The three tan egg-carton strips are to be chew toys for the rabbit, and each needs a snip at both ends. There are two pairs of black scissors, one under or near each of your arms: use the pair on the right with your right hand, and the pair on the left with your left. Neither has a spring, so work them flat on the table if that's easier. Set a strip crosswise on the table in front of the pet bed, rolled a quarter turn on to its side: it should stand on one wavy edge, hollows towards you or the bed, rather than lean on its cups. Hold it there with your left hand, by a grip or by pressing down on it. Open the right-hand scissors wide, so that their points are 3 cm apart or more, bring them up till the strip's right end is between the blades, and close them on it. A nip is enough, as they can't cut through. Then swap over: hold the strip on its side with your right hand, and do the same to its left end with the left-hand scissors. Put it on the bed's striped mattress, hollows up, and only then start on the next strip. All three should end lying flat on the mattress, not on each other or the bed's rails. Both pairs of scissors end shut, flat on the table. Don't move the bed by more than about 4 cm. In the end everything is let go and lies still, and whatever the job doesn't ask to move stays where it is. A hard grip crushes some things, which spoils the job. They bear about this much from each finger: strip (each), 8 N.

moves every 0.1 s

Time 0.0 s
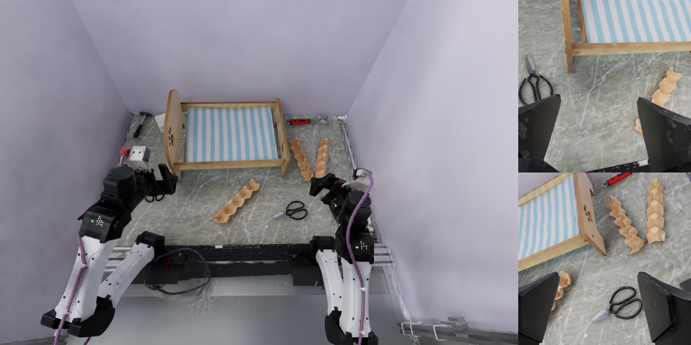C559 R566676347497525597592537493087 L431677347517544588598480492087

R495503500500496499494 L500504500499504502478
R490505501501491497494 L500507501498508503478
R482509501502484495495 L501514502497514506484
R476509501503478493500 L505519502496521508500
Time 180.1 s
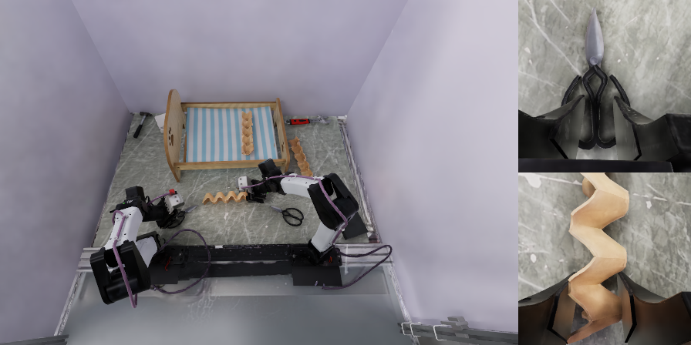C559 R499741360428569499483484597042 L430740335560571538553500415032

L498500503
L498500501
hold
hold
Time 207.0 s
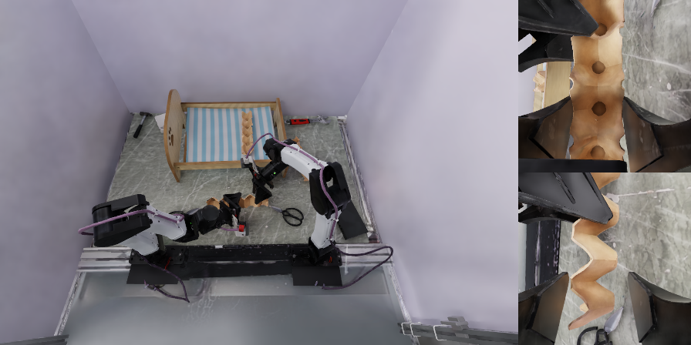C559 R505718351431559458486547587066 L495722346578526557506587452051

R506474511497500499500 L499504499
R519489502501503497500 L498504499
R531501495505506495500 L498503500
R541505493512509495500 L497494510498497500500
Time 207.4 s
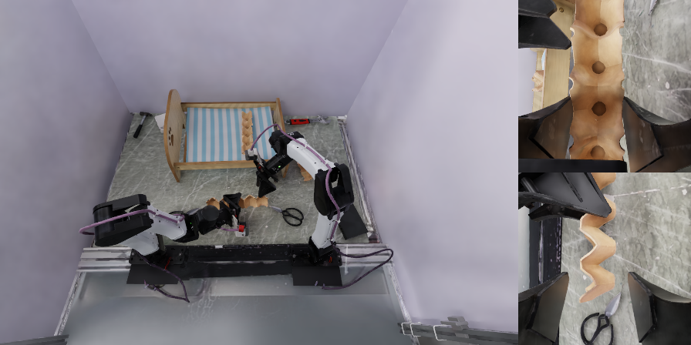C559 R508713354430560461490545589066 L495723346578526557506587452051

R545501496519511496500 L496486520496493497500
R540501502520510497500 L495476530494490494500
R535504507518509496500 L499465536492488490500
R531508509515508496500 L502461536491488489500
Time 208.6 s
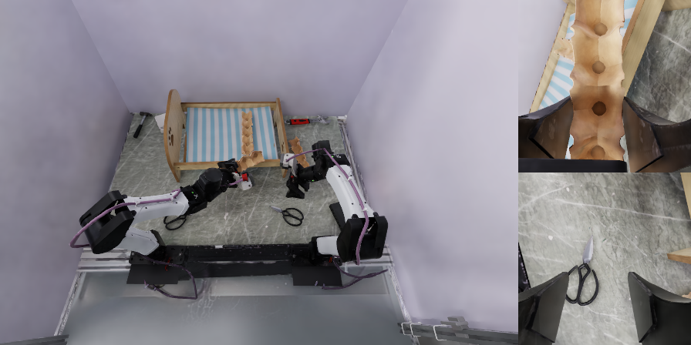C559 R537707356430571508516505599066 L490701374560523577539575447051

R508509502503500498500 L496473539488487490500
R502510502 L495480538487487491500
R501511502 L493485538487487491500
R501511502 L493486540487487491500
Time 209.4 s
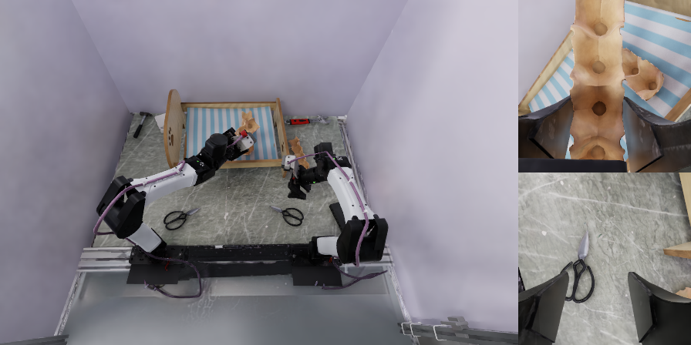C559 R539709356431572510517502599066 L487690399543528586565557449051

R500503501 L492495543491488491500
L493495534492490493500
L493499532493491492500
L493503531492491492500
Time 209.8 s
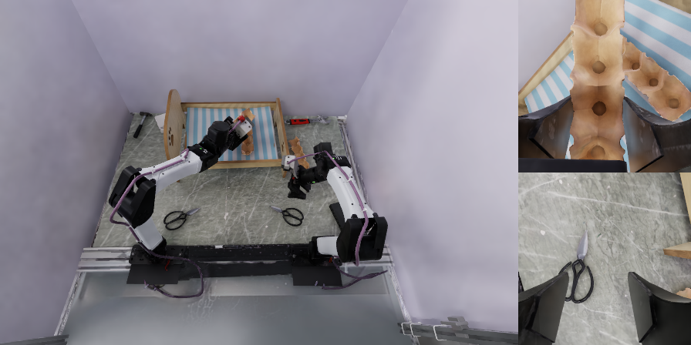C559 R539709356431572510516502599066 L485691411536531588573549453051

L492506539492489491500
L493505531493491493500
L492507530492488491500
L493507530490485488500
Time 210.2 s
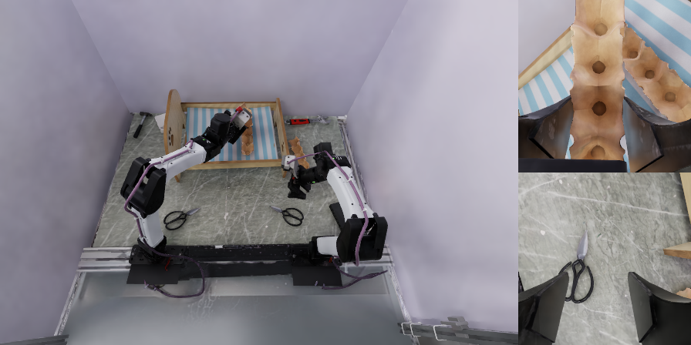C559 R539709356431572510516502599066 L483695421529535589580542457051

L493504531489480485500
L490508527488477484500
L488510515486476485500
L490508507486476485500
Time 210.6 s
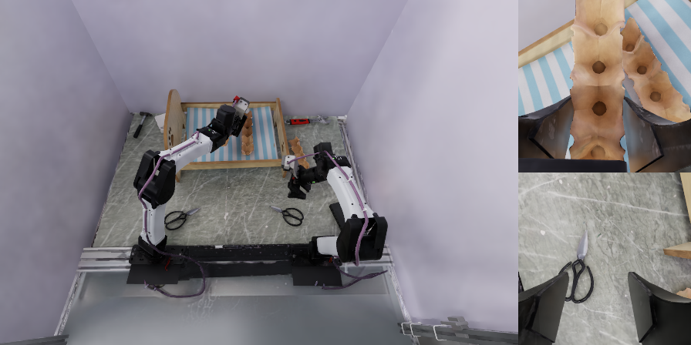C559 R539709356431572510516502599066 L483699430518541589592526470051

L491508502485475485500
L491508499485475485500
L491515496485475486500
L490522494485476487500
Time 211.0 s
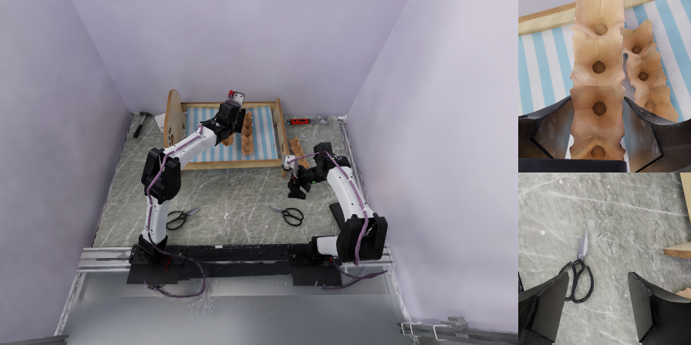C559 R539709356431572510516502599066 L482701432506550586599510488051

L491529494488480490500
L491529495491485493500
L493524495495489496500
L494515496497492497500
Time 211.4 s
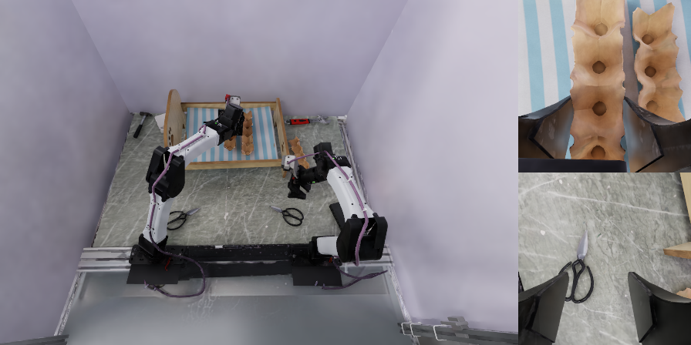C559 R539709356431572510516502599066 L481709431499557582600502499051

L494515497498494499500
L495513499499496500500
L496513500499496500500
L496514500499497500500
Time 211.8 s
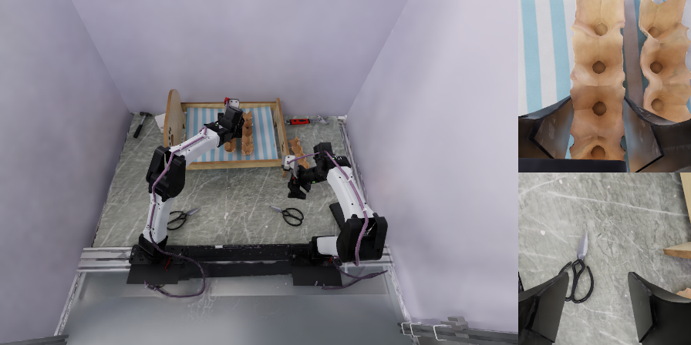C559 R539709356431572510516502599066 L480712430498558582600502501051

L496513500500497500500
L496513500500497500500
L497511500
L497506501
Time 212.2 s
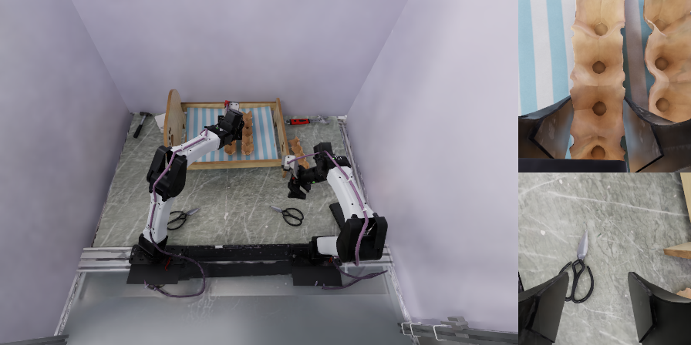C559 R539709356431572510516502599066 L480716430498558581600502501051

L497504501
L497503501
L497503500
L497503500
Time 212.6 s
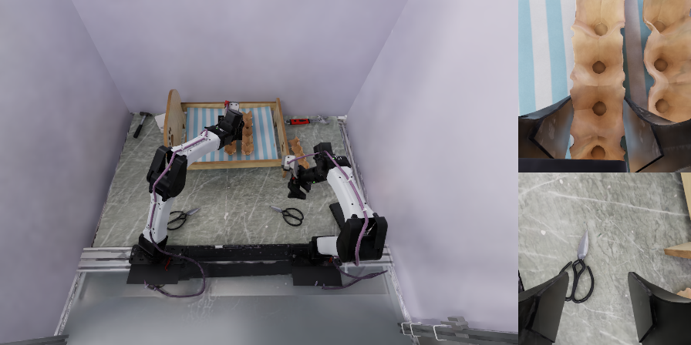C559 R539709356431572510516502599066 L480716430498557582600501501051

L496503500499497501500
L496503500
L497502499
L498500499
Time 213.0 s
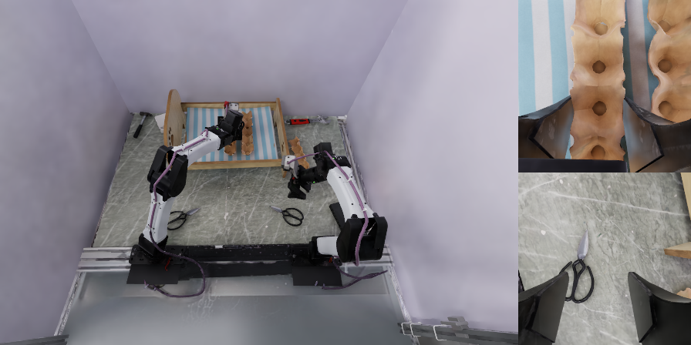C559 R539709356431572510516502599066 L480717430497558582600501503051

L499499499
hold
hold
hold
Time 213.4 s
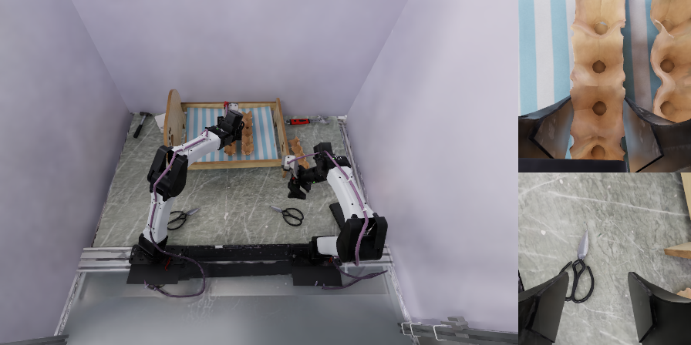C559 R539709356431572510516502599066 L479717430496558581600502504051

hold
hold
L500498500
L500498501
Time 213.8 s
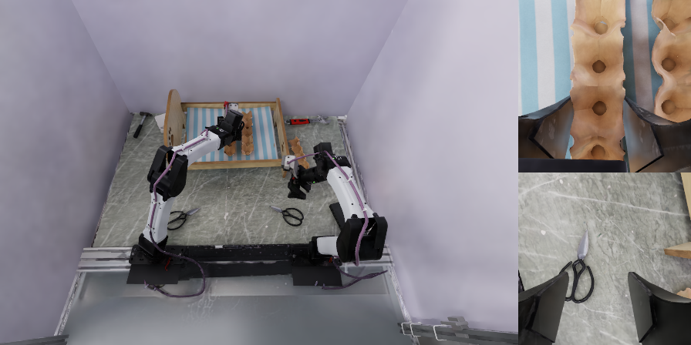C559 R539709356431572510516502599066 L479717430495559581600502504051

L501498501
L501498501
R503498508500504500500 L501498501501500499515
R506496516500509500500 L501498501501500499515
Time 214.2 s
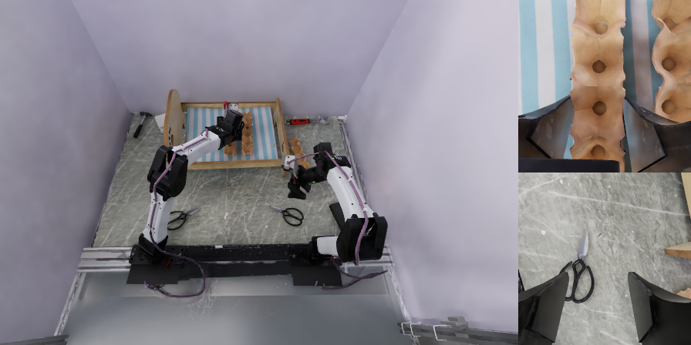C559 R539709356431572510517503599066 L479717430495559581600503504060

R512494530501516500500 L501498501501500499512
R517489543502522500500 L501498501
R514488540504518499500 L501498501
R516485545505520499500 L501486500
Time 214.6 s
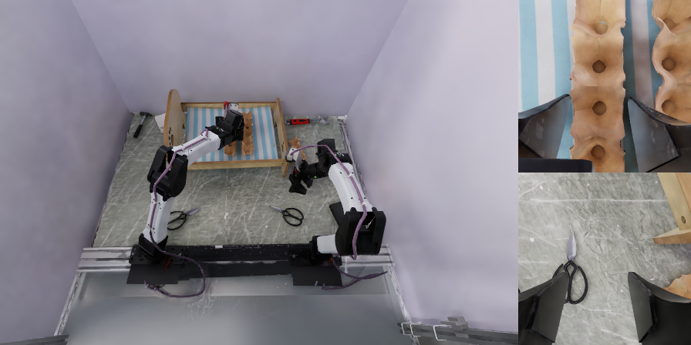C559 R542710362433572517530506595066 L479717430495559581600503504066

R518485547505523499500 L501474498
R517486541505520498500 L501474498
R519486543505521498500 L500465496
R520486543505522498500 L498459492
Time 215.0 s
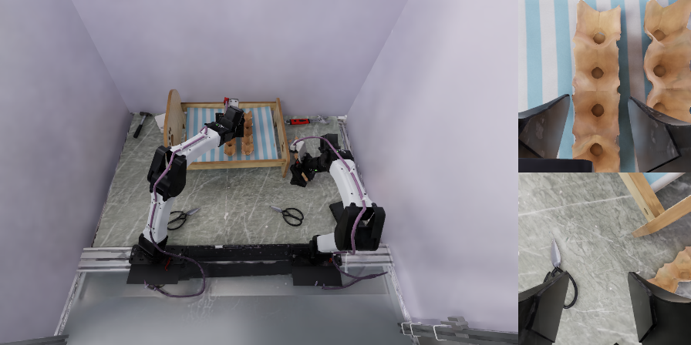C559 R546708372437573528547507588066 L480711431496558581600502504066

R519486540505520498500 L498460491
R522487541506522498500 L498460479
R523487541506523498500 L498463466
R523487539506521498500 L498465462
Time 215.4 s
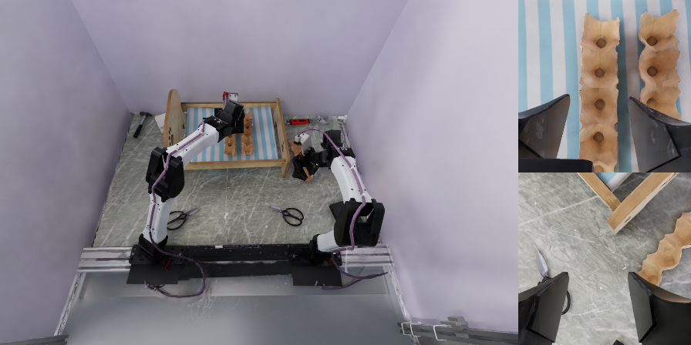C559 R551708379444574538562507578066 L479703428495558581600502505066

R524487540507522498500 L497469454500505501500
R525487539507522498500 L492480449499509501500
R525487538507522497500 L488492449498511503500
R529488541507524497500 L489495452498517502500
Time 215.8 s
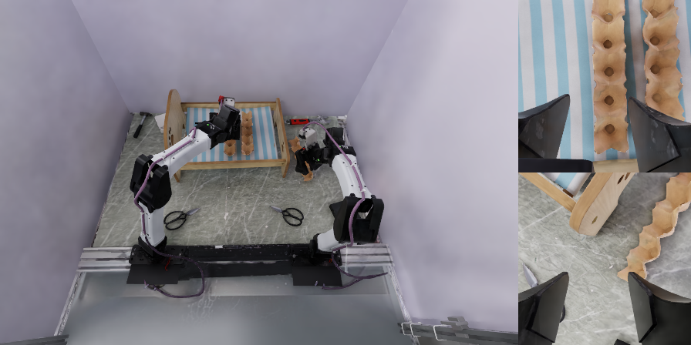C559 R556709385452575546575507566066 L476698414498560580600503500066

R531489544507526497500 L493495455499523501500
R528488538508522497500 L498497465500521500500
R527491543508524497515 L496497466500523500500
R527494548508525497515 L495499465500525500500
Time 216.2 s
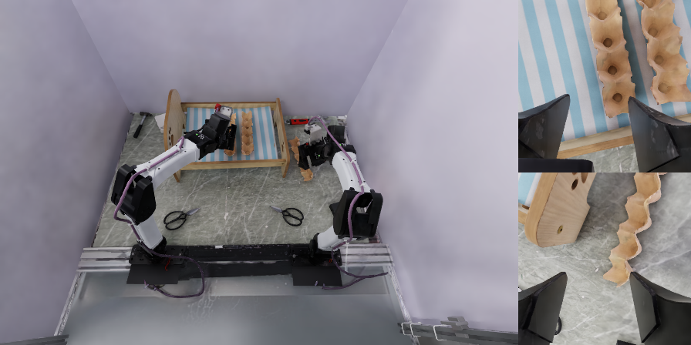C559 R562711392463576553586506551075 L473699403511562577598504483066

R524493545508522497511 L493502469500521500500
R518499548509519497500 L492500470500521500500
R512502549510517497500 L495498472501521499500
R507504554511515497500 L494502468500522500500
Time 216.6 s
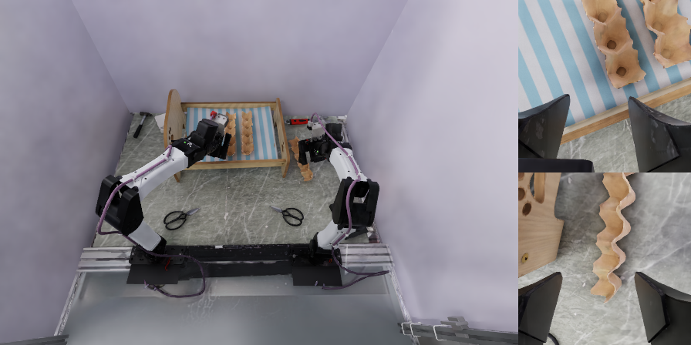C559 R566718400473578557593506537081 L469700394522564573594504468066

R504506555510513498500 L490505461499525501500
R499503553511511498500 L490505457499527501500
R500493545512508498500 L493505464499523501500
R502485535512507498500 L493507461498525501500
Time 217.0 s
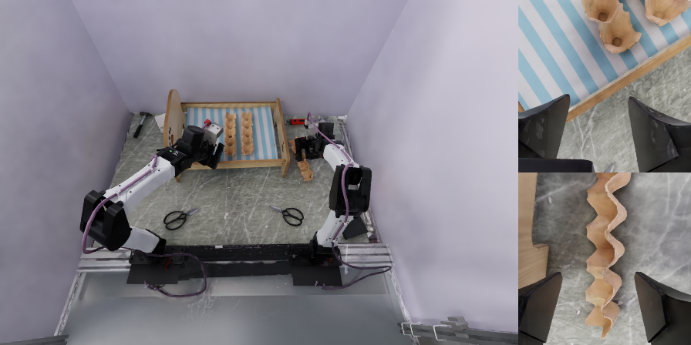C559 R565726409477578558595506530081 L465700385535564568587504451066

R503478527512505498500 L492511457497527502500
R504476524511504498500 L491515460495523502500
R503478522511504498500 L490515455495525502500
R503479521510503498500 L491514452495527502500
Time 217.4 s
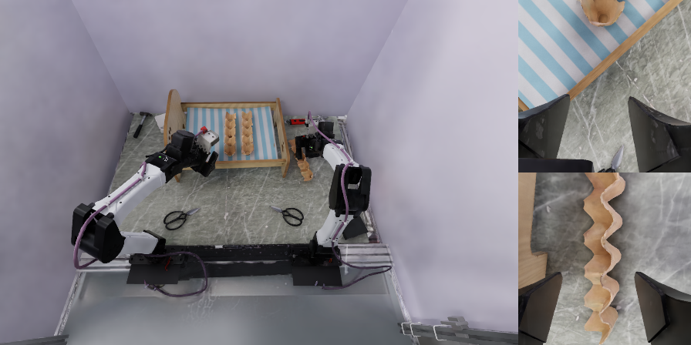C559 R565724411479576561596504528081 L461701376545566560577505437066

R502481518509503498500 L492516457495524502500
R501486512506502498500 L490516452495525502500
R500492506503501499500 L491516451495526502500
R501497501 L492517454494524502500
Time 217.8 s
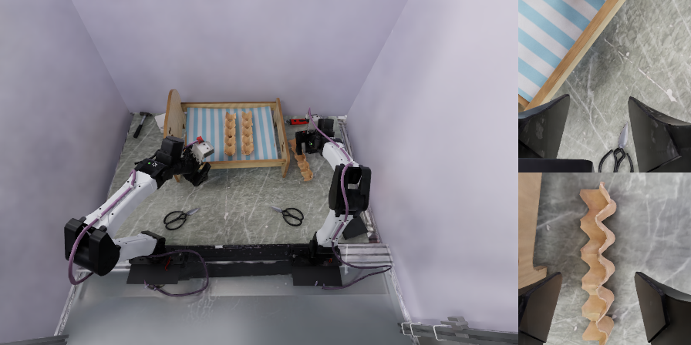C559 R565721416481572566596501527081 L457703366553568551565506424066

L493516456494523501500
L495515459494522500500
L495517460494520500500
L497515462494519500500
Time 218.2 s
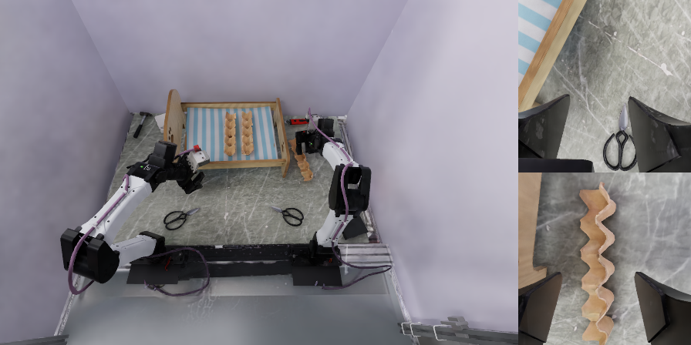C559 R565721416481572566596501527081 L453705359558570541553506416066

L500512467494516499500
L500512470494514498500
L500511472494513498500
L500510473495512498500
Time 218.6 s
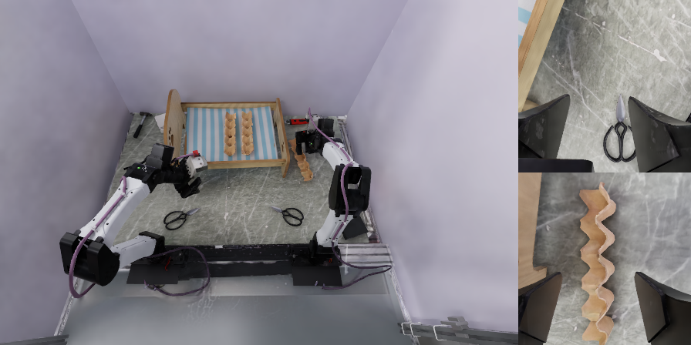C559 R565721416481572566596501527081 L452706355560572535546505411066

L501510473495512498500
L501510473495511497500
L501510474495510497500
L502510477494509497500
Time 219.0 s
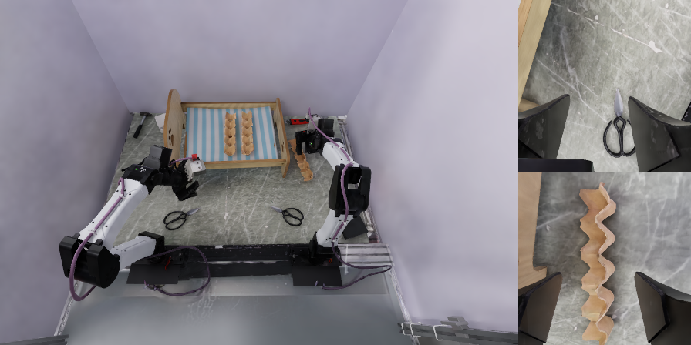C559 R565721416481572566596501527081 L451706352561572532541505409066

L503508480495508497500
L504508482495507497500
L505507483495506496500
L505507484495505496500
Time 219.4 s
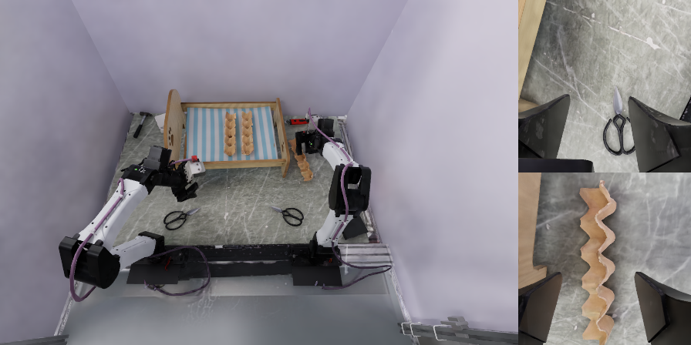C559 R565721415481573566596501527081 L451707351562573530539505408066

L505507484495505496500
L504506486495504497500
L503503490497503498500
L502501495
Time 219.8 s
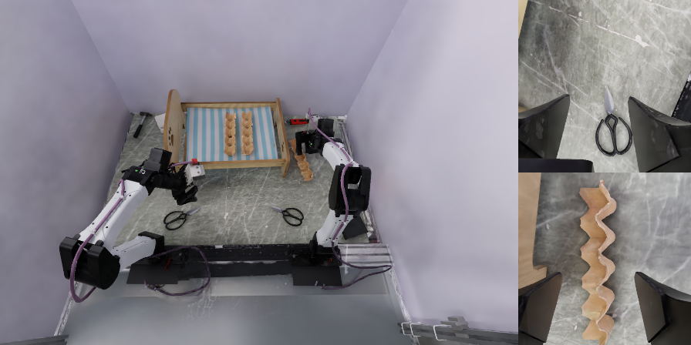C559 R565721415481573566596501527081 L451708348564572525536501407066

L501500498
hold
hold
hold
hold
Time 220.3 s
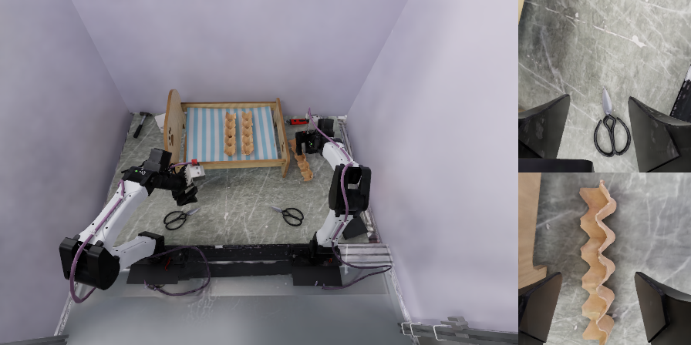C559 R565721415481573566596501527081 L452708347565572524535500406066

R500508501501500500460
R501516501501501500460
R502523501501501500460
R502532499500501500460
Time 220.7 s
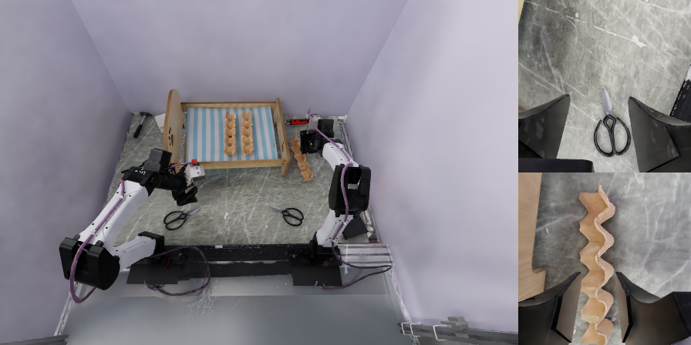C559 R565721416481571568596500527029 L452708347565572524535500406066

R502536497498501500463
R501538498498501500482
R501539499
R500543497496500500500
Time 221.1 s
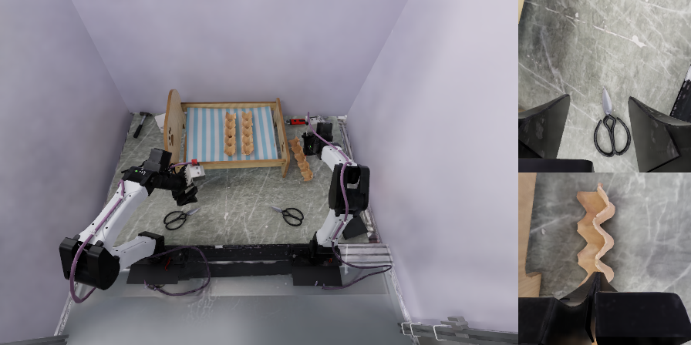C559 R566725417481570569596500527000 L452708347565572524535500406066

R500540496495500500500
R500534495496500500500
R500528495496500500500
R500526494496501500500
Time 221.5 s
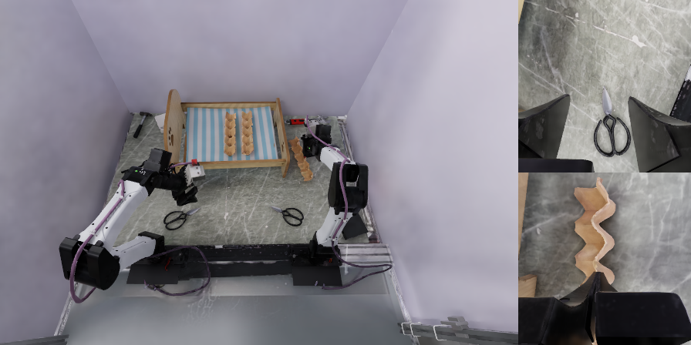C559 R566728417481570569596500527000 L452708347565572524535500406066

R504526495496501500500
R508527496495500500500
R511526496495500500500
R514521498496500500500
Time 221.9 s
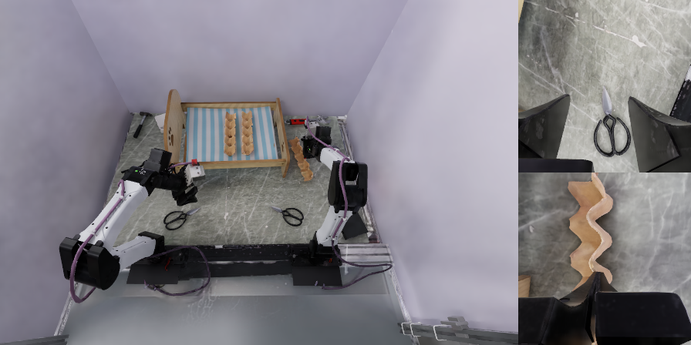C559 R567731417482571568597500525000 L452708347565572524535500406066

R515519499
R513520500497499501500
R511521500497498501500
R510520501498498501500
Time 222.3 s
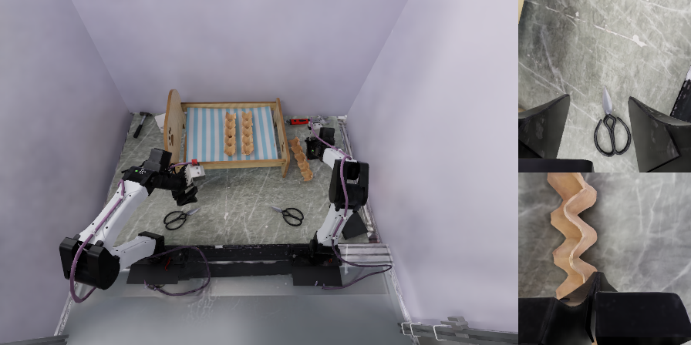C559 R572734417483572567597500524000 L452708347565572525535500406066

R506515502
R503512502
R500510501
R500510501
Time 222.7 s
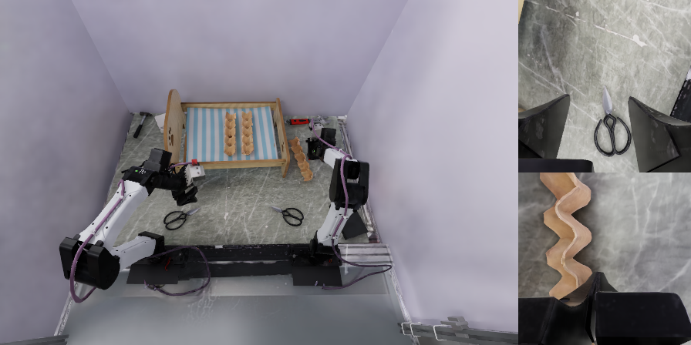C559 R573734417483572568597500524000 L452708347565572525535500406066

R498500500
R497490499
R495476499499499501540
R492464498499499501540
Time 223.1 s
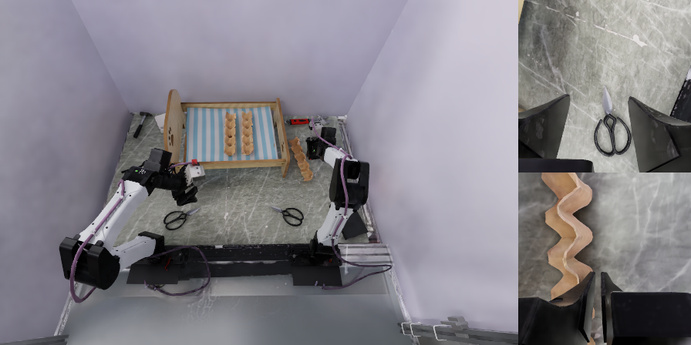C559 R573733417483573567597500525023 L452708347565572525535500406066

R491456497500499500540
R491452495500499500540
R491463494500499500538
R492478494499499500524
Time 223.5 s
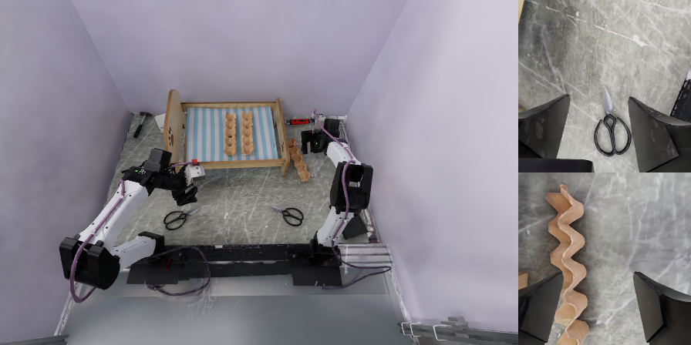C559 R572722418482571568597500525079 L452708347565572525535500406066

R494492492
R495496493
R496495496
R496494497
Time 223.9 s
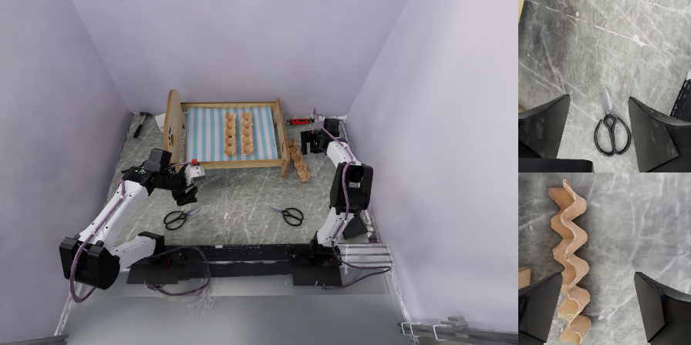C559 R571722417482573566597500526080 L452708347565572525535500406066

R496493498
R497492500
R499492501
R500494502
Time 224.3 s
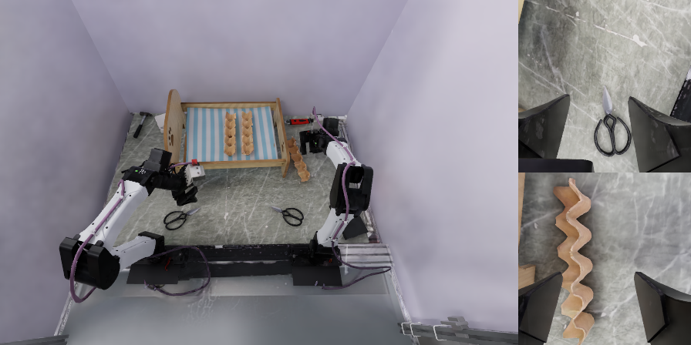C559 R570720416482573566596500526080 L452708347565572525535500406066

R501498501
hold
hold
hold
R494507500499500503460
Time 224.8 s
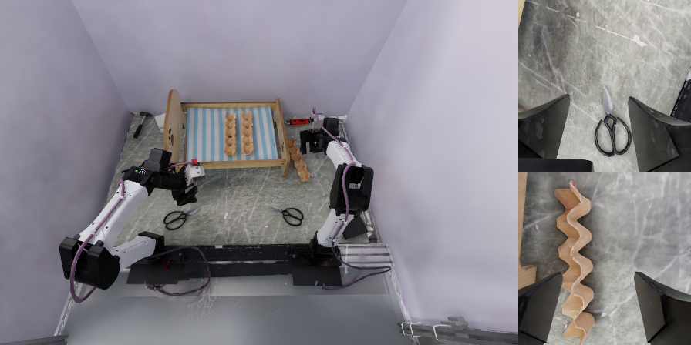C559 R570720416482572566597501526075 L452708347565572525535500406066

R488512498499500505460
R482518497498499507460
R477524496498498508460
R478531494497497508463
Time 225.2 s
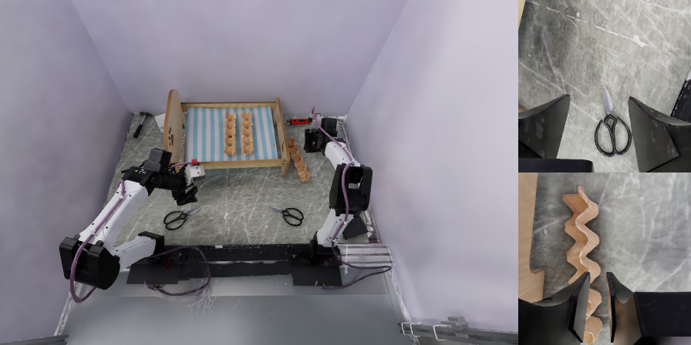C559 R567721416479571567597504525010 L452708347565572525535500406066

R480535493496497507482
R486535495496498506500
R490537496496498504500
R493541495496498503500
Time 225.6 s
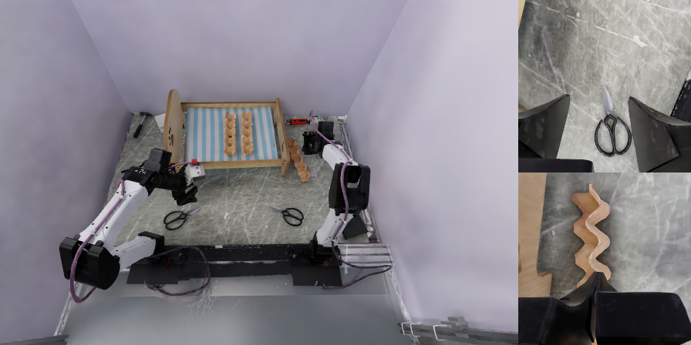C559 R564724416476570567596508526000 L452708347565572525535500406066

R494543494496498502500
R494537494496498502500
R494530495496498502500
R495524495497498502500
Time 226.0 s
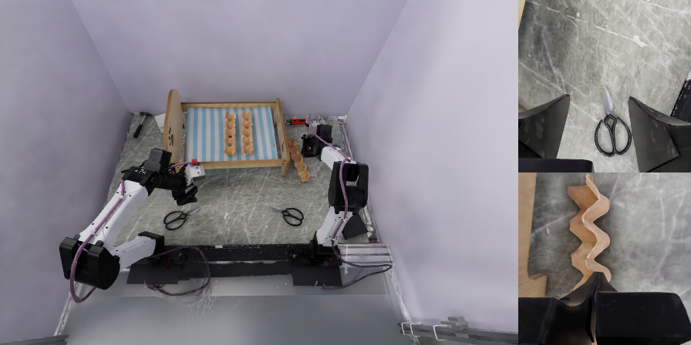C559 R564729416476570567596508526000 L452708347565572525535500406066

R495523494496498502500
R498524494496498502500
R502525494495498502500
R507524496495498501500
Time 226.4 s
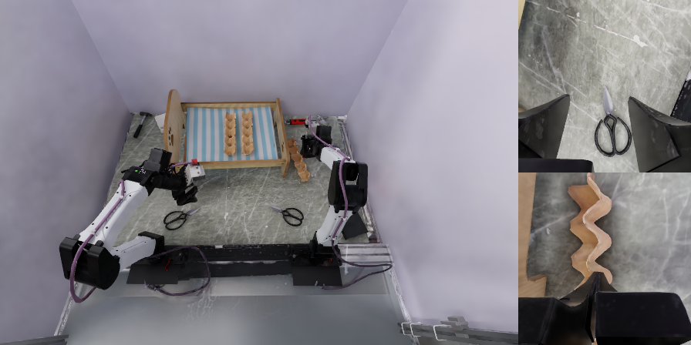C559 R563730416475570567596509526000 L452708347565572525535500406066

R511520498496498501500
R513519499497498501500
R515520500497499500500
R516523500497499499500
